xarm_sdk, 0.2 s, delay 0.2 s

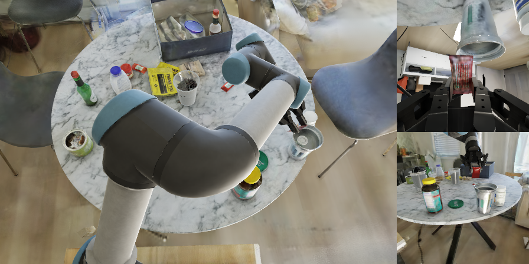R 471 -419 193, -67 -54 -51, 63 -77 0, 27. Camera 60 -114 943, 46 0 -89, -1 -100 0
arm.set_servo_cartesian([471.2, -419.3, 192.8, -179.7, 59.2, 39.6])
arm.set_gripper_position(270)

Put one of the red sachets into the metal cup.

arm.set_servo_cartesian([458.9, -474.6, 193.2, -179.8, 71.3, 55.5])
arm.set_gripper_position(0)
